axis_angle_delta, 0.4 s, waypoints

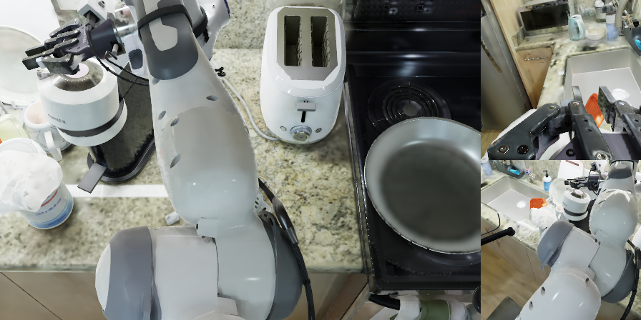R 749 285 362, -12 96 -24, 97 7 -22, 24. Camera 138 -52 1047, 50 -2 -87, -3 -100 0

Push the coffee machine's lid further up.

position: -5.7 -0.1 1.0; rotation: -0.37 -0.89 -0.28 20.0; gripper: 0.0
